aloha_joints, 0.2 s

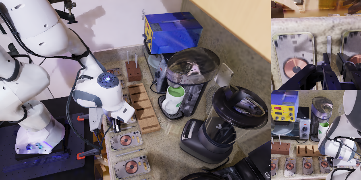R joints -53 -4 47 -168 16 166 -22, 330 -48 27, 1 3 -100, 2 100 3, 17. Camera 324 -455 749, 15 65 -75, 97 -23 0
[-0.922, -0.062, 0.824, -2.931, 0.283, 2.889, -0.378, 0.20]

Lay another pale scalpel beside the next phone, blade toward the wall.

[-0.761, -0.238, 0.666, -2.905, 0.745, 2.637, -0.600, 0.20]
